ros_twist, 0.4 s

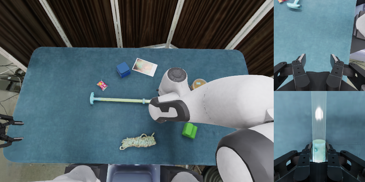R 418 -134 29, -1 1 -100, -100 -1 1, 25. L 202 507 164, 14 -48 -87, -96 -28 0, 55. Camera 153 -2 864, 36 1 -93, 6 -100 1

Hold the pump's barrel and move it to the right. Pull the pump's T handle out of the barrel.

right_twist: {linear: {x: 0.000, y: 0.001, z: -0.001}, angular: {x: 0.00, y: 0.00, z: 0.00}}
right_gripper: {position: 0.000}
left_twist: {linear: {x: 0.000, y: 0.000, z: 0.000}, angular: {x: 0.00, y: 0.00, z: 0.00}}
left_gripper: {position: 0.055}
